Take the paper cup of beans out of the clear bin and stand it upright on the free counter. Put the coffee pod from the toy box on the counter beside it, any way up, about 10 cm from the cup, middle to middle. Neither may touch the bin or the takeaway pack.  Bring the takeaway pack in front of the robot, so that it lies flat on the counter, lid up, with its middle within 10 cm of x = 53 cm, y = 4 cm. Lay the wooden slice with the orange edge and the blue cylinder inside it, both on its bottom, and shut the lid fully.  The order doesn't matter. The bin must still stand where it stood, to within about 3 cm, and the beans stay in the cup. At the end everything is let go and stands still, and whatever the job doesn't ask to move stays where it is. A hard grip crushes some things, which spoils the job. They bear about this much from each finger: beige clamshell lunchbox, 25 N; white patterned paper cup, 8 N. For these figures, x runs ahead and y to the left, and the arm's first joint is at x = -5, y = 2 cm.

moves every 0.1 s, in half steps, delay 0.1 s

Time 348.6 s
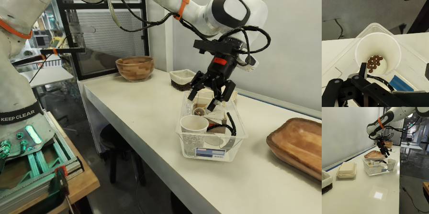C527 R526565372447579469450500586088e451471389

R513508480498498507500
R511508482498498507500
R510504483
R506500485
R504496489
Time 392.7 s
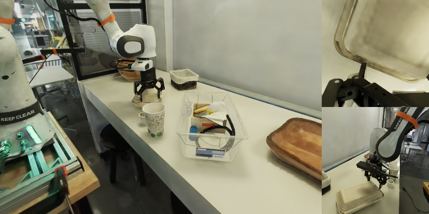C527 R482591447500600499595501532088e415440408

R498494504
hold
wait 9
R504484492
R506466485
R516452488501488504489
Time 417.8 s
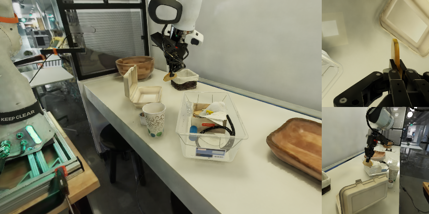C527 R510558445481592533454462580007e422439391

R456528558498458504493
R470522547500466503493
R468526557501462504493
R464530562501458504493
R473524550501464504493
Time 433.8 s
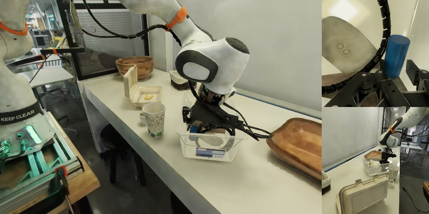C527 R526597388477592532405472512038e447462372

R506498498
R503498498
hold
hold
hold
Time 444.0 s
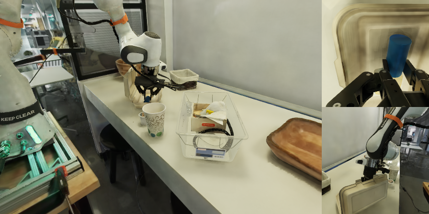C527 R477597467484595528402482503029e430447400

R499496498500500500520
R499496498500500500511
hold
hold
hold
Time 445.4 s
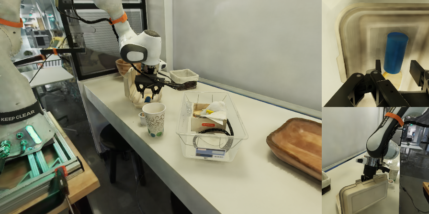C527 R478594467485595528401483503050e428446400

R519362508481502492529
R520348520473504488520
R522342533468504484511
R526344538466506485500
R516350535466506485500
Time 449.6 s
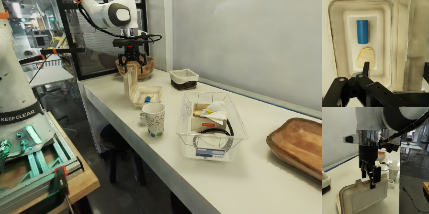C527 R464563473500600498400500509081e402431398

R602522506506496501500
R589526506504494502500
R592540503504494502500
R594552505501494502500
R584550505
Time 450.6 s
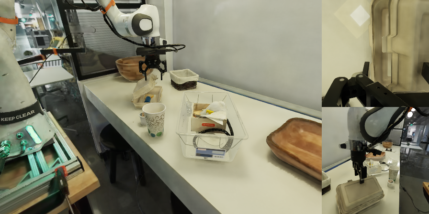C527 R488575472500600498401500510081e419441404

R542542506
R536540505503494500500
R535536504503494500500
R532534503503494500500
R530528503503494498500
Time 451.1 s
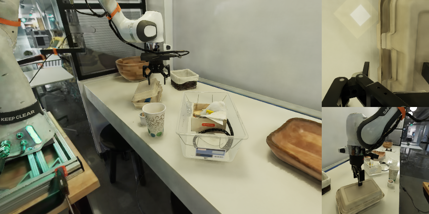C527 R492580472499600498401499510081e423445407

R527526502503496498500
R527526502503496498500
R527528502
R526526501
R524522502
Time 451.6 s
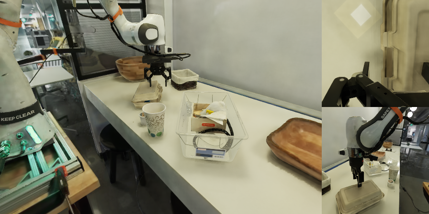C527 R493583472499600499400499510081e425447407

R521518502
R520514503
R520512503
R520512503
R516512501
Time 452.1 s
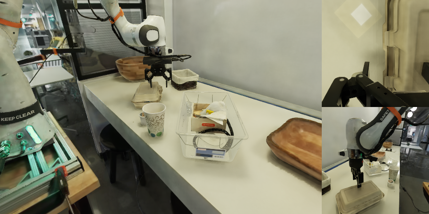C527 R494585472500600499400500510081e426448408

R513510500
R506506501
hold
hold
R497480500
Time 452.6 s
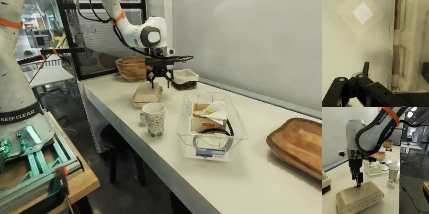C527 R496586472500600500400500508081e427449408

R497458500
R491414502
R480374503
R461344504
R445328506
R447368500
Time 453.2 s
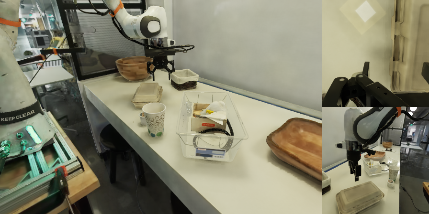C527 R498572475502600501400502508081e423445406

R448394497499500506500
R451418492498500507500
R456448488498500507500
R460464487498502507500
R466476488498502507500
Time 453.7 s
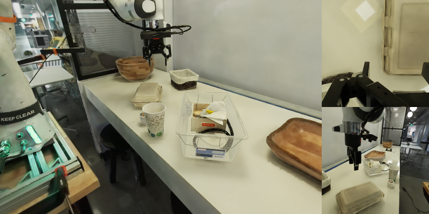C527 R494556477502600501400502507081e415438402

R468484487498502507500
R469486488499502506500
R469484488
R473484490
R480486490
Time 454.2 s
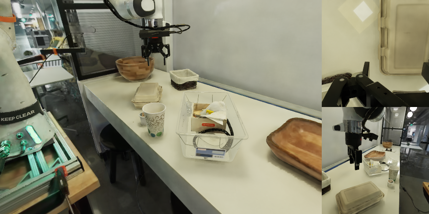C527 R492555476500600500400500508081e414437402

R488492491
R495498494
hold
R504504502
R505504504
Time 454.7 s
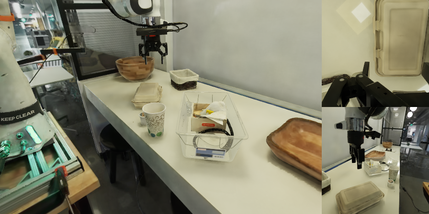C527 R489553475500600500400500508081e412436400

R505502506
R505502506
R505502506
R505502506
R506502505
R506502505
R506502505
R506502505
R506502505
R504504505
R502504503
R501504502
hold
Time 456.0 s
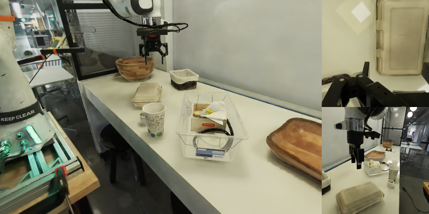C527 R490553475500600500400500508081e412436400

hold
hold
hold
hold
hold
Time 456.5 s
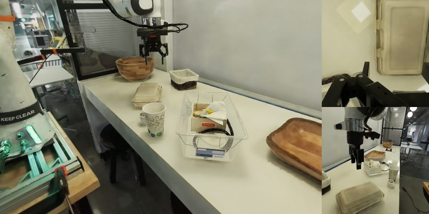C527 R490553475500600500400500508081e412436400

done
